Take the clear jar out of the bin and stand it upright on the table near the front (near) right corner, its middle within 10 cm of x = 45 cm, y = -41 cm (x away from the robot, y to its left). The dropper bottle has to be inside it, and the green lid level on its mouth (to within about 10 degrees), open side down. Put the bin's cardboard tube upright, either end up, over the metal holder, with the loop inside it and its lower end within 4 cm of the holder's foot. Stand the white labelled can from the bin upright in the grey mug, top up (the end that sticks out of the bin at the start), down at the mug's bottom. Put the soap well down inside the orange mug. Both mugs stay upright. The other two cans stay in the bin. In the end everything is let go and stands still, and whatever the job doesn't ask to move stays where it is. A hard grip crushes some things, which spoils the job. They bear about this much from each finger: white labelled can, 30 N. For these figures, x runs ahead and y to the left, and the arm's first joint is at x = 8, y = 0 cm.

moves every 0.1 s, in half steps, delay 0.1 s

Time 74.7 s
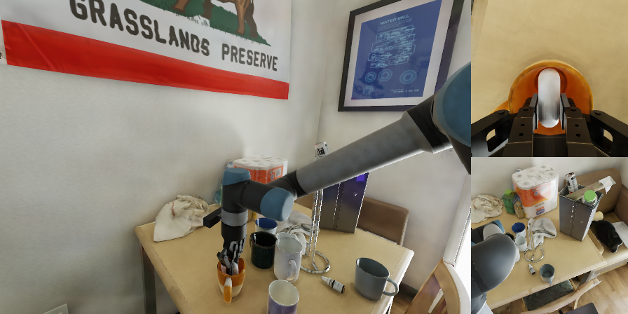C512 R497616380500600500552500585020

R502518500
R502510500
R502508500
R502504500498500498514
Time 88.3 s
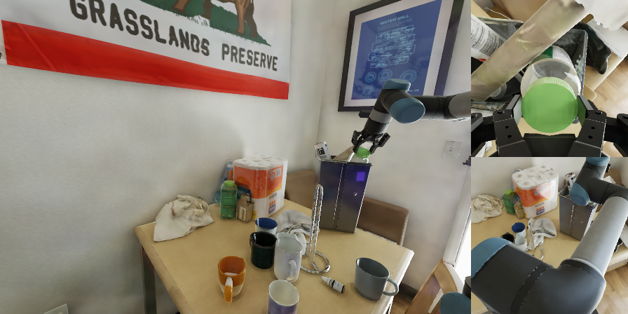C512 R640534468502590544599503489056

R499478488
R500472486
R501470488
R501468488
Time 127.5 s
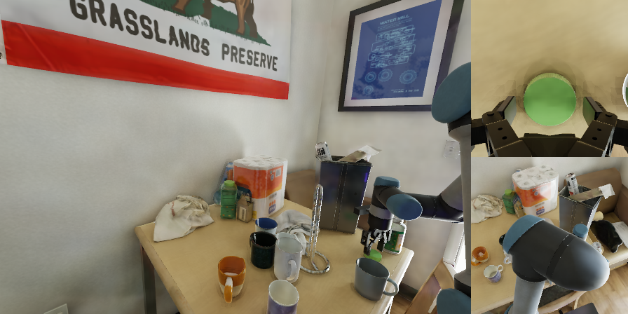C512 R640631426500600500594500535070

R500514502
R500508502
R500506500500500500487
R500502500500500500487
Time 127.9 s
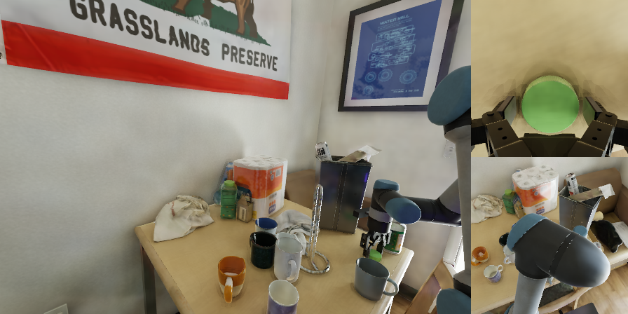C512 R640633426500600500594500535070

R500500500500500500487
hold
hold
R502496502
R502494502500500500477
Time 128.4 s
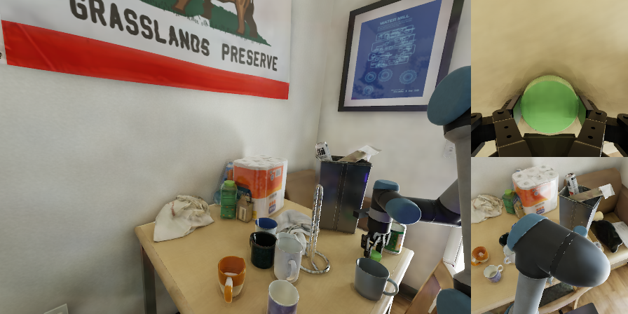C512 R640633426500600500594500535057

R502492502500500500477
R502484502502500500477
R502474502
R502466502
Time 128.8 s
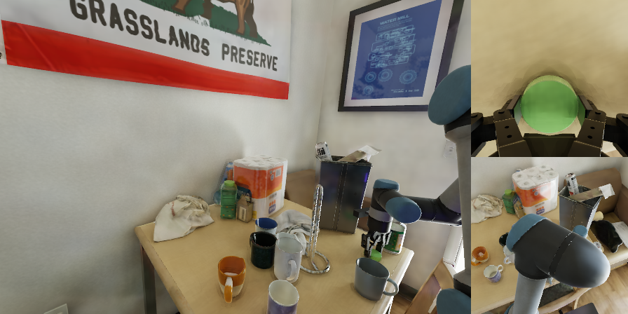C512 R640632426500600500594500535056

R502466502
R502466502
R502466502
R502476502
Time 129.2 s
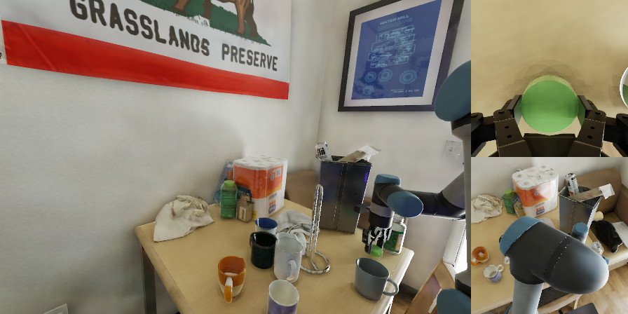C512 R640627426500600500594500535056

R502488504
R502496504
R502496504
R502496502
R502496502
R502496502
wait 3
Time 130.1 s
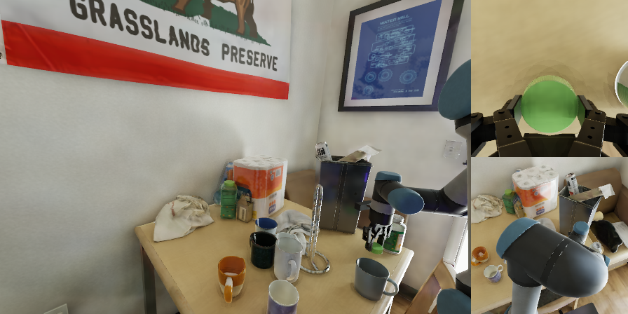C512 R640624426500600500594500535056

hold
R504480504500494498490
R511428511505478494490
R519366514510460487490
R519324508512448481490
R516328498510450481490
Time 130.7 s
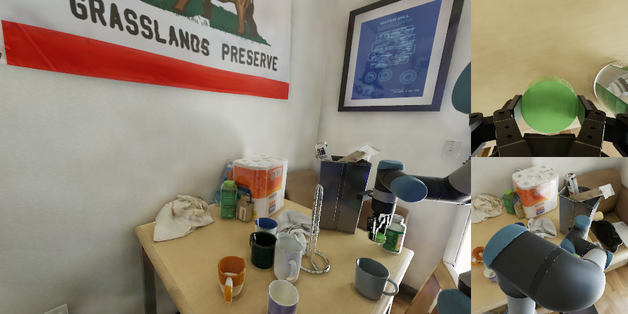C512 R643605428506600505585492553056

R509374493506462487490
R504440496503482492490
R500484500
hold
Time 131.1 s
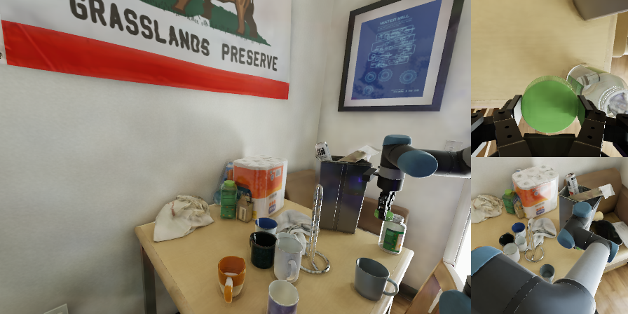C512 R644589427511599510574486565056

hold
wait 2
R513502508498498502490
R549504528491492505490
R595506549487486511490
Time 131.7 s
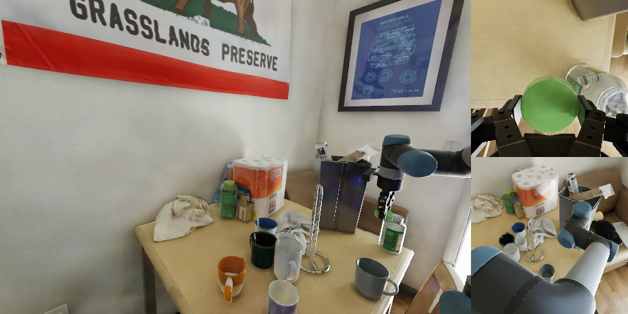C512 R645589428511599509574486566056

R628510559484482514490
R631512551486484517490
R599510533490488513490
R549506514495494507490
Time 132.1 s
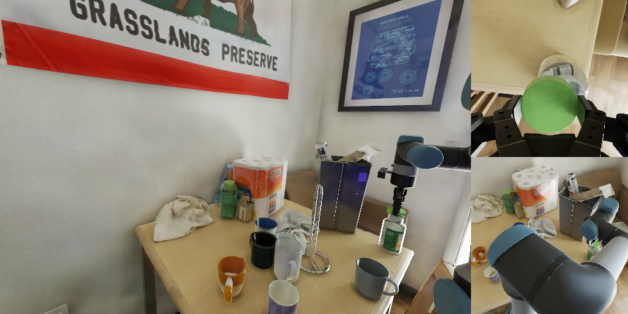C512 R666590438502600501567498574056

R514504504
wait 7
R496508504
R491514509
R489522511
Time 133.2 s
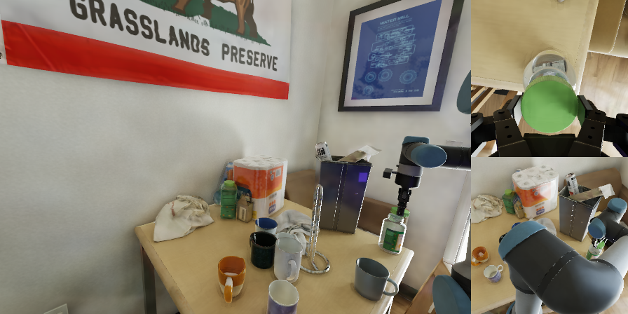C512 R670592439500600499566501575056

R491526507
R494528503
R494528501
R494522499
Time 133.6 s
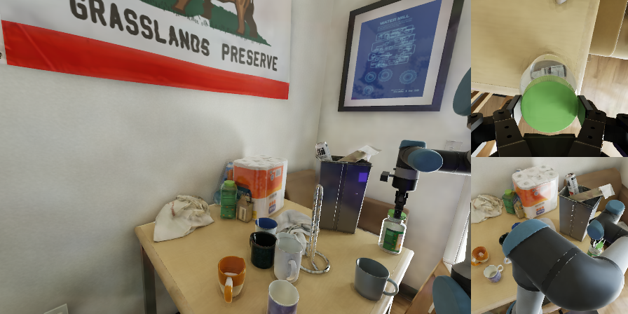C512 R669596440500600500566500575056

R494518497
R496512498
R496510498
R496510498
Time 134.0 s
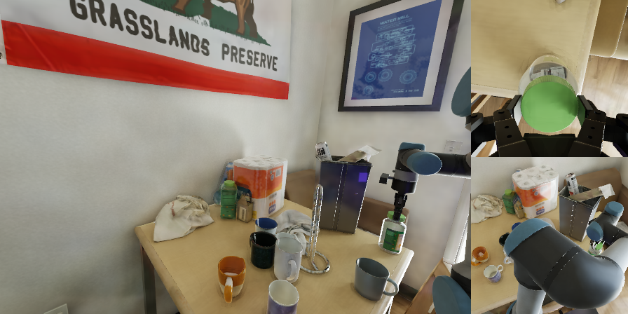C512 R669598441500600500566500575056

R494508497500500500514
R494508497500500500514
R494508495498500500514
R496506496498500500509
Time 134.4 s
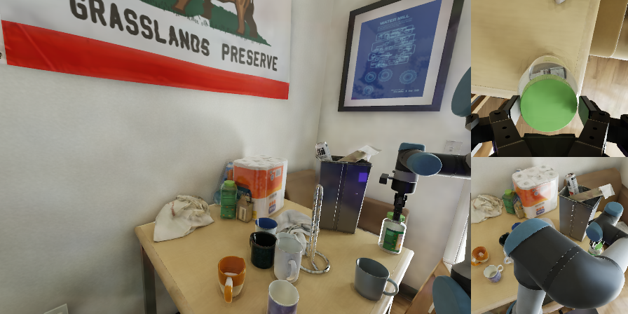C512 R668598441500600500566500575070

R498490498
R498476500
R500466502
R500464502
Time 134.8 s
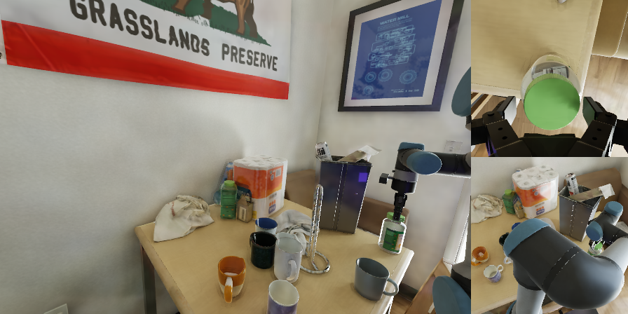C512 R668597440500600499566501575070

R500462502
R500460502
R502472502
R502482502
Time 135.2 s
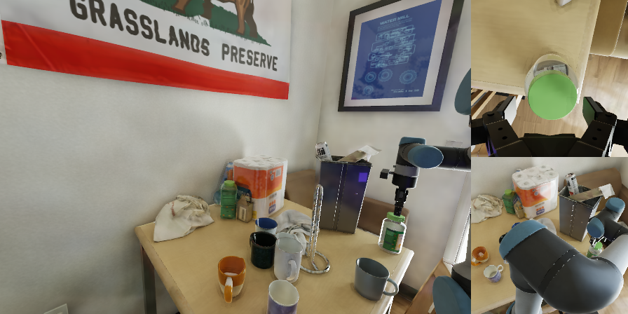C512 R668592440500600499566501575070

R500492502
R500492502
R502492502
R502492502
R502494502
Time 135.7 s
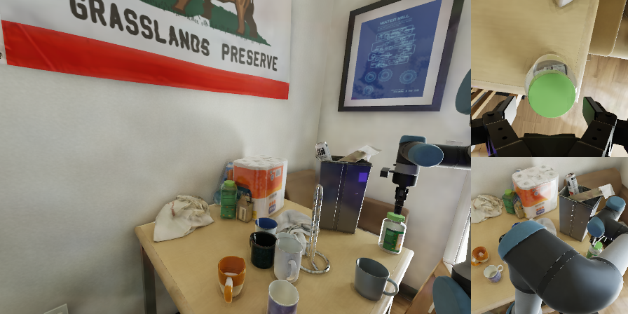C512 R668591440500600499566501575070

hold
hold
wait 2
R493478509504492502500
R474418529511476505500
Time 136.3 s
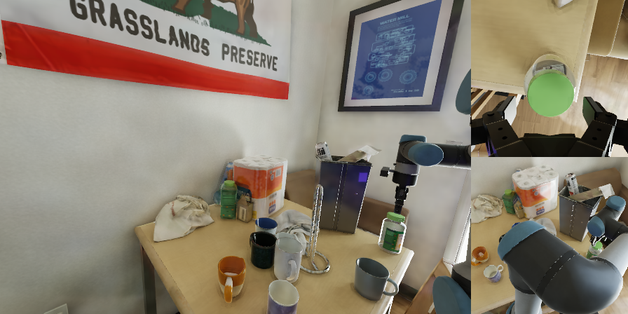C512 R668589441500600500566500575070

R448340550523452509500
R423278556531436510500
R409258542535430508500
R411280520532436506500
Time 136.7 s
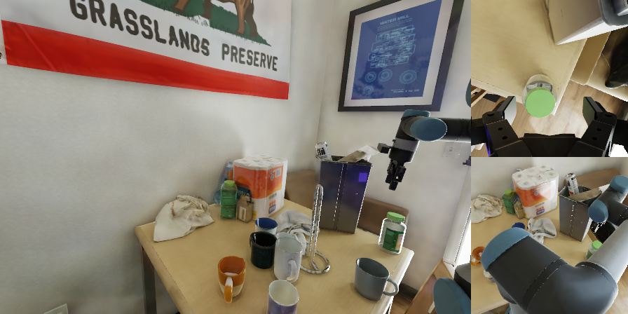C512 R658561448493599513541491591070

R435348505522456503500
R468430500510478501500
R490484501
hold
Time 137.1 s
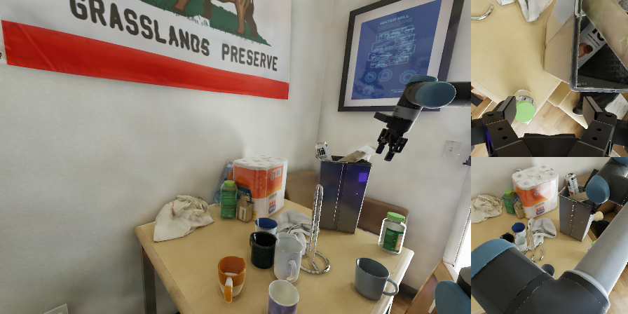C512 R649536450487597523518480596070

hold
hold
R494502517502494498500
R481504556506474497500
R464508607513450493500
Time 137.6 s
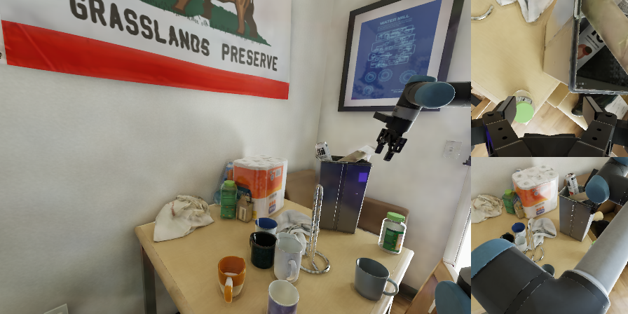C512 R647536453487596524513478597070

R447518643517430492500
R436526652519426492500
R436530634517434492500
R453524591513456495500
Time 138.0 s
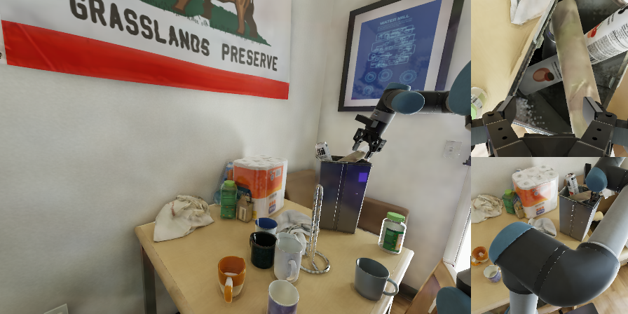C512 R638538476481595527475469592070

R477516544506480497500
R495508511
R498504502
hold
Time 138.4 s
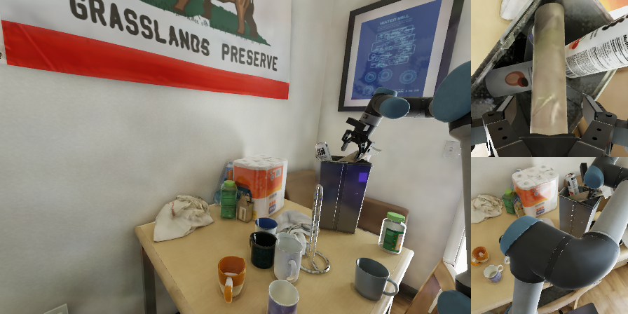C512 R634541484479594528462466586070

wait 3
R498512504500500500492
R495522506500502498492
R493530507500502498492
R491532505500502496500
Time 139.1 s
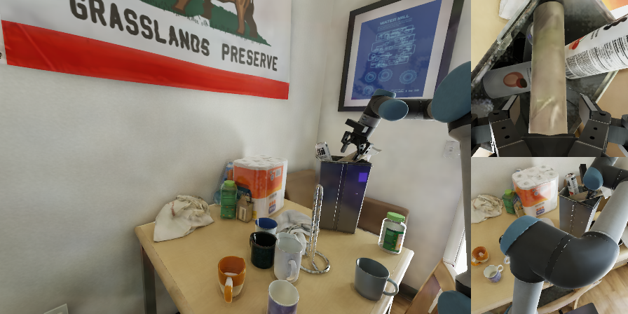C512 R633543485480594529463466586062

R491532507
R493532507
R495532507
R495532507
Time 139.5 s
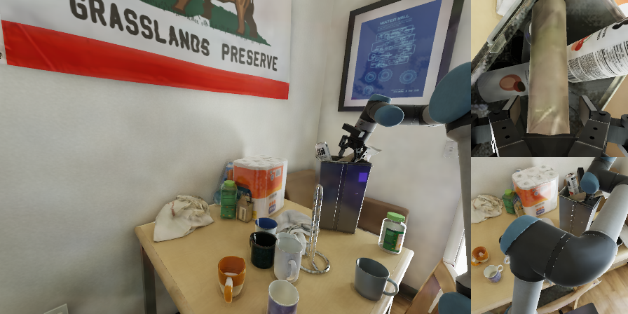C512 R632548486481594529462466586062

R493532507
R493532509
R495526506
R498518504
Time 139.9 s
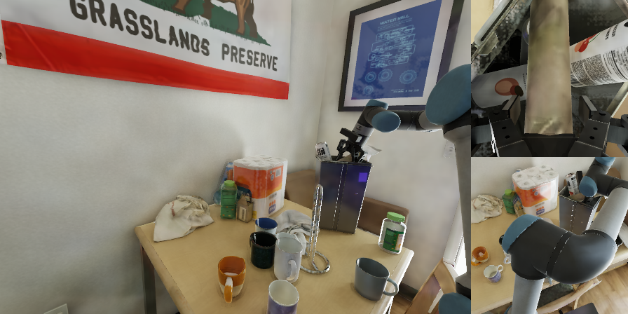C512 R631554488481594529462466586062

R500510500500500500483
R500506500500500500483
R500504500500500500483
hold
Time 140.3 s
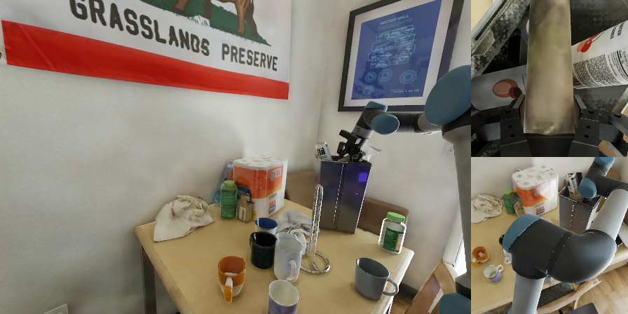C512 R631555488481594529462466586046

hold
R500498500
R500496500498500500481
R500494500498500500481
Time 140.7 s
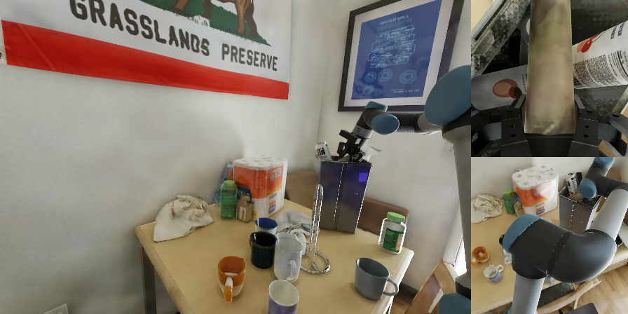C512 R631555488481594529462466586044

R500484500500500500482
R500474500
R500466500
R500462500
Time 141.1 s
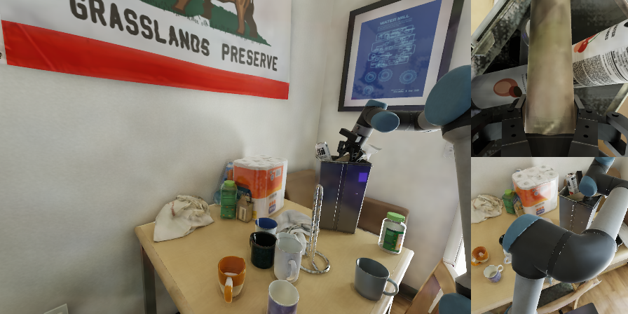C512 R631552488481594528462466586043

R500462500
R500460500
R500460500
R500458500
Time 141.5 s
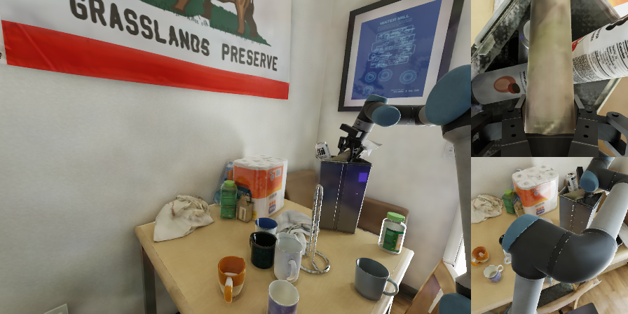C512 R631546488481594528462467586043

R500458500
R500458500
R500460498
R500460498
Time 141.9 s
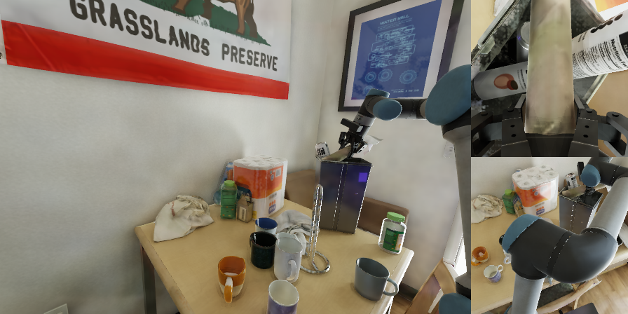C512 R631541488481594528462467586043

R500460498
R500458500
R500460500
R500460500
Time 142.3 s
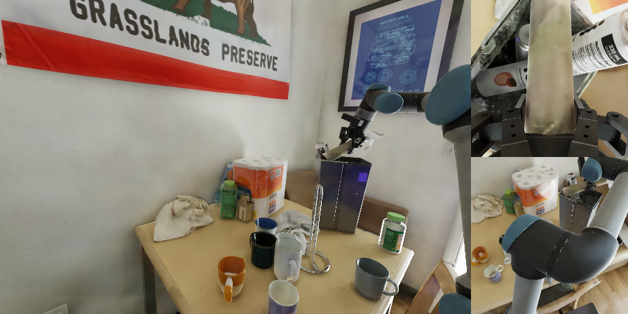C512 R631535488481594528462466586043

R500464500
R500464500
R500466500
R500466500
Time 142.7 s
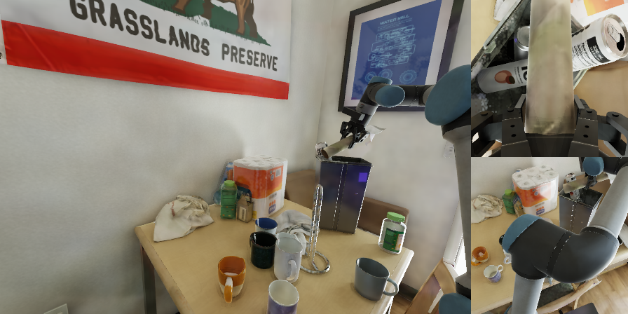C512 R631529488481594529462466586043

R500468500
R500468500
R500468500
R500466500
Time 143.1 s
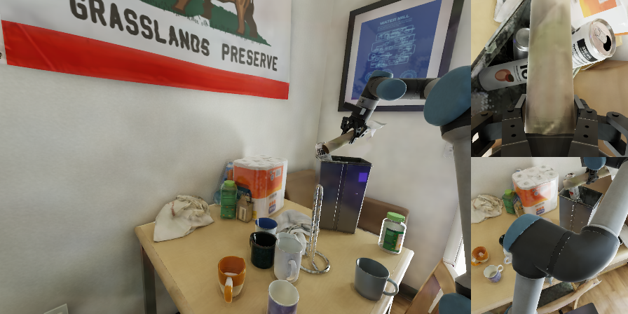C512 R631523488481594529462466586043

R500478500
R500490502
hold
hold
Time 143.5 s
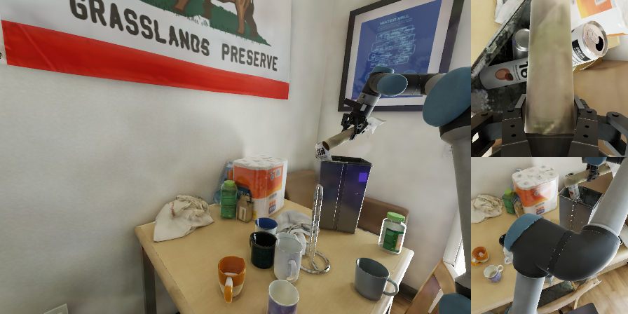C512 R631520488481594529462466586043

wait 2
R494500497500498498490
R479502494505492493490
R455504487510484485490
R430504478517476476490
R409504465520468468490
R393504451524462463490
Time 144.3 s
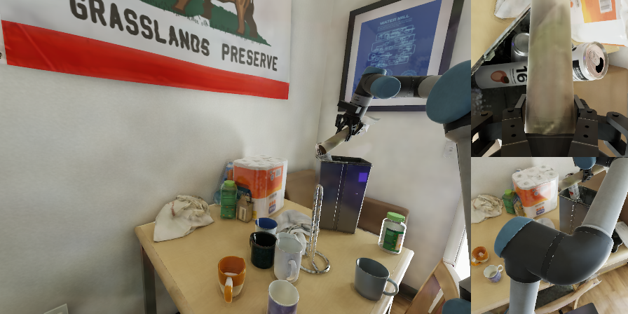C512 R622521486488594533450465579043

R382502438529458459490
R378500422533458457490
R380498406535458456490
R384496390537458456490
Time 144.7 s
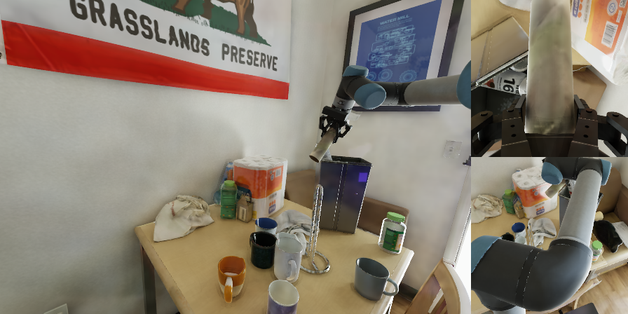C512 R598522472502586551420471553043

R393496377537460456490
R407496366537464458490
R424496358537468462490
R440496358536472468490
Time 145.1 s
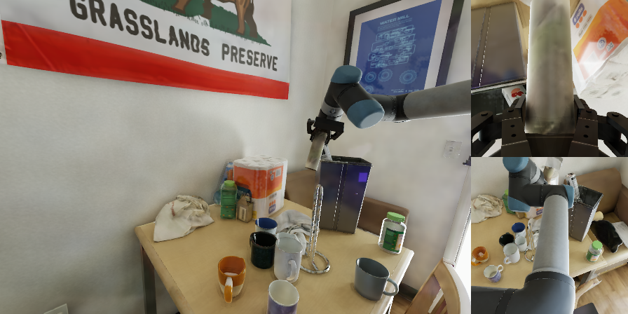C512 R581522452509572568406483530043

R457496364531476471490
R472498376529482475490
R486500396522486480490
R493500419517490488490
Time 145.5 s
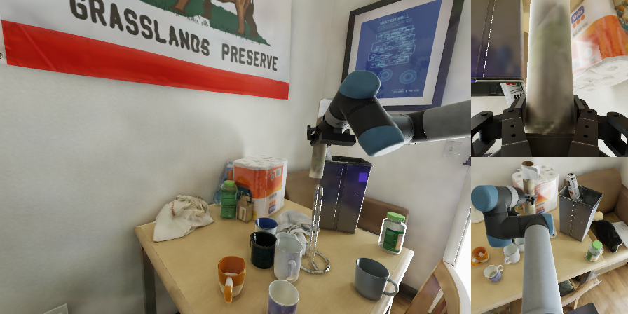C512 R574522428509556582401496513043

R498498449511494493490
R501498476504498496490
R503498494
R502498498
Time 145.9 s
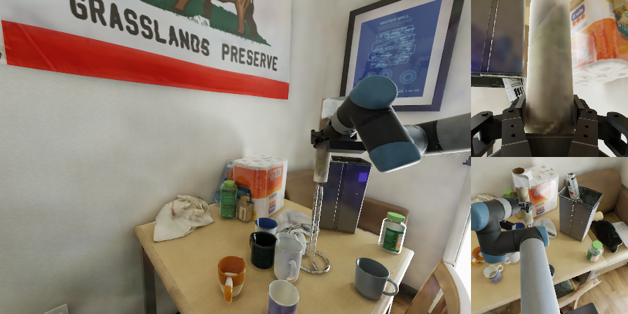C512 R573522420509551586400500510043

hold
hold
hold
hold
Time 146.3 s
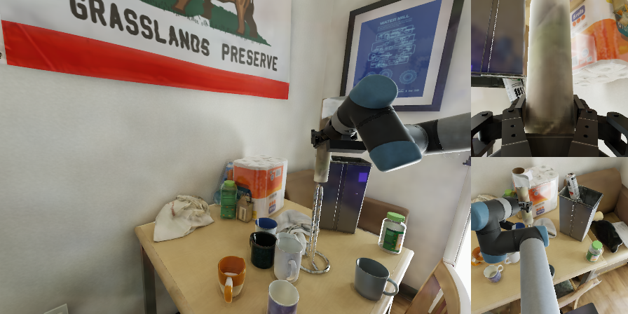C512 R573522420508550586400500510043

R500510500
R500520500
R500528500
R500528500
R500526500
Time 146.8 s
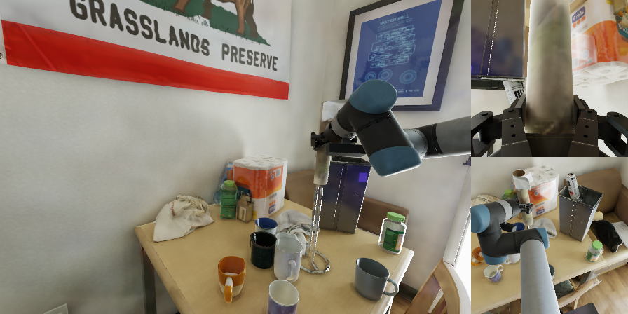C512 R573525420508550586400500510043

R500522500
R500520500
R500520500
R500522500
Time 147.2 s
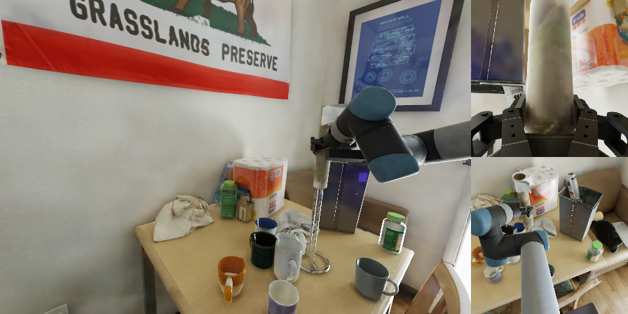C512 R573528420508550586400500510043

R500522502
R500522502
R500522502
R500528500
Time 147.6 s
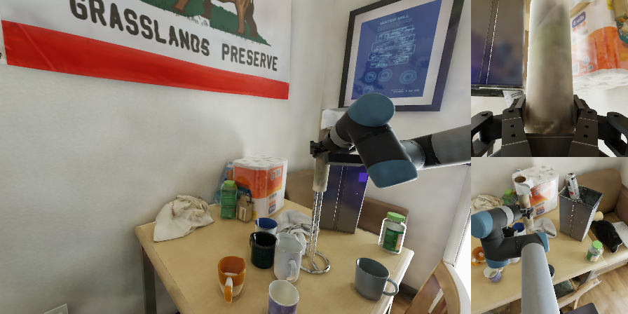C512 R573532420508550586400500510043

R500534500
R500538500
R500538500
R500538500
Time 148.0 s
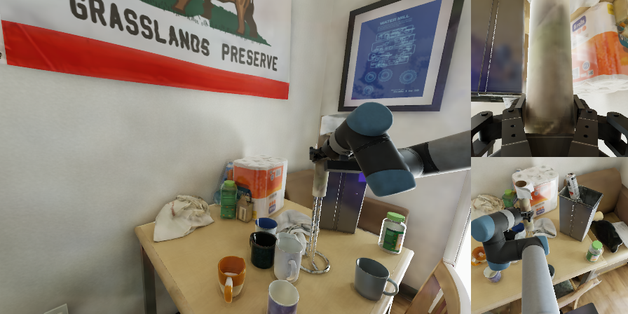C512 R573536420508550586400500510043

R500530500
R500530502
R500532502
R500538500
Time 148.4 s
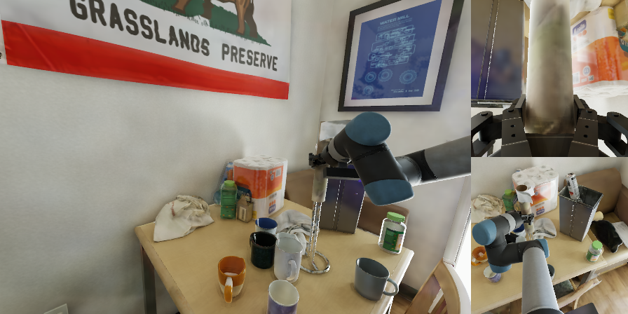C512 R573541420508550586400500510043

R500538500
R500538500
R500532502
R500532500
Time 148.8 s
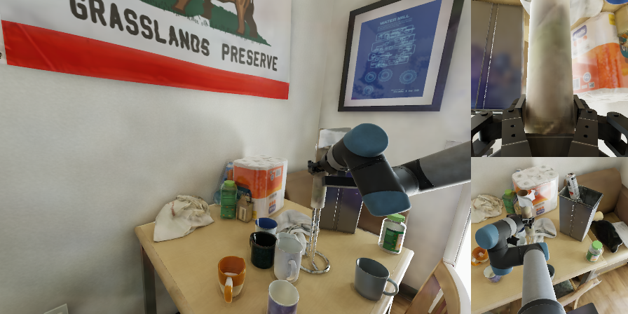C512 R573548420508550586400500510043

R500532500
R500538500
R500538500
R500538500
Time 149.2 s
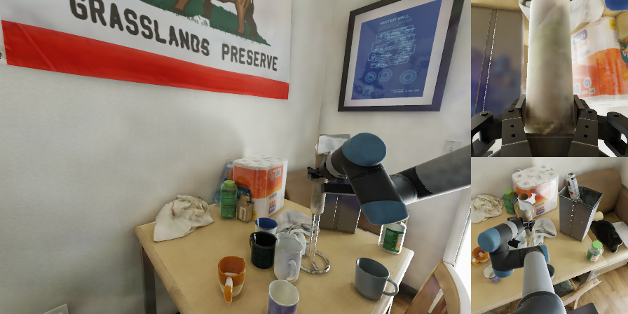C512 R573553420508550586400500510043

R502532500
R500532500
R500534500
R500538500
